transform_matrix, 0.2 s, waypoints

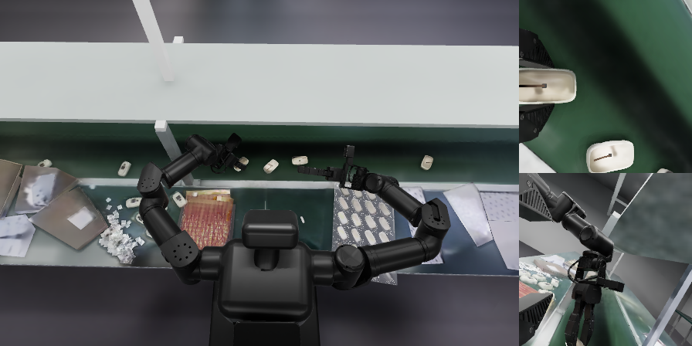R 417 -126 268, 14 99 2, 50 -5 -86, 85. L 562 133 41, 31 -28 -91, -67 -74 0, 44. Camera -163 8 1363, 45 2 -89, 2 -100 -1
right matrix: 0.853 0.504 0.136 0.417 -0.128 -0.049 0.991 -0.126 0.506 -0.862 0.023 0.268; gripper: 0.085
left matrix: 0.673 -0.670 0.313 0.562 -0.608 -0.742 -0.282 0.133 0.421 -0.001 -0.907 0.041; gripper: 0.044

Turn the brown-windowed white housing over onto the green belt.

right matrix: 0.853 0.505 0.136 0.417 -0.129 -0.049 0.990 -0.126 0.507 -0.862 0.023 0.268
left matrix: 0.674 -0.670 0.311 0.561 -0.607 -0.742 -0.284 0.132 0.421 0.003 -0.907 0.030; gripper: 0.000
